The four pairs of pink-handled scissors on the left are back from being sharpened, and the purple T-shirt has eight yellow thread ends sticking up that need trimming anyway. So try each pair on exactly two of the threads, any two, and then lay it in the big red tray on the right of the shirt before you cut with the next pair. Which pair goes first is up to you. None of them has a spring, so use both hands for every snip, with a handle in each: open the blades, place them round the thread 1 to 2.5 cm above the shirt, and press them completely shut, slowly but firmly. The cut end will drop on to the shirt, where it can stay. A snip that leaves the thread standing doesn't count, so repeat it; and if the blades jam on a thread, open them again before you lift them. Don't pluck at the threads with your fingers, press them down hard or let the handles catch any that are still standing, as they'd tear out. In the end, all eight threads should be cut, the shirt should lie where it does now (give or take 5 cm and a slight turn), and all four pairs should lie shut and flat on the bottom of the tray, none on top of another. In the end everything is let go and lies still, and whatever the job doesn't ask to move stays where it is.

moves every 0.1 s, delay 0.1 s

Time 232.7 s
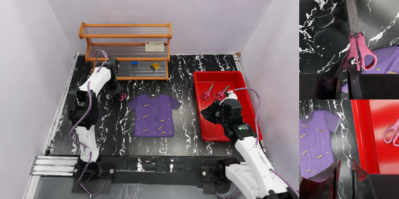C559 R570700355479559578587547489017 L459722386492599512585500553007

R476502490498499500500 L543478484508519495494
R477501491499499499500 L542479487508518495494
R475503491499499499500 L544480485508519495494
R476505492499499499500 L544481484508519495494
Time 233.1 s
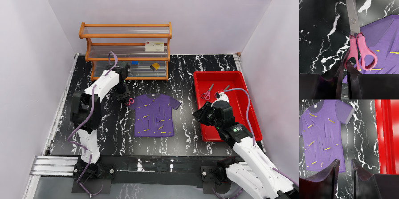C559 R560699352473559576588548494020 L470721378495599511593500537007

R478505494499500499500 L542481484507518495494
R477504495500500500500 L543481484507518494494
R476503497501500500500 L544481484507518494494
R476502498502499501500 L541481484507517494494
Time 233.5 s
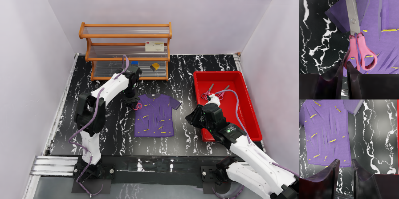C559 R551702349470561573588547498020 L482721371498599510598500520007

R476503500503499501500 L543482482506518494494
R477504501503500501500 L544483481505519493494
R479505502503500501500 L542483482505518493494
R480507503 L545485482504518493494
